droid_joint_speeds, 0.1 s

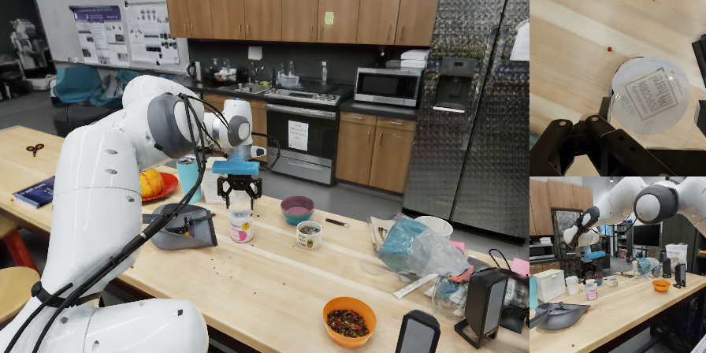R joints 38 43 -28 -78 19 108 -11, 655 207 108, -15 -5 -99, -31 95 0, 77. Camera -152 -312 679, 80 42 -43, 45 -89 -3

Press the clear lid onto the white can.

[0.00, 0.04, 0.00, -0.02, 0.02, 0.05, -0.01, 0.58]
